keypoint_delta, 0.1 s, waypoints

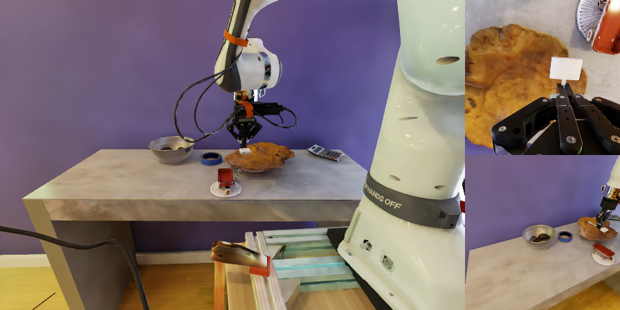R 39 269 759, -2 99 12, -97 0 -24, 4. Camera 387, 0 37 93, 100 0 0

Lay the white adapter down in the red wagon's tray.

R478498472495500499504500501
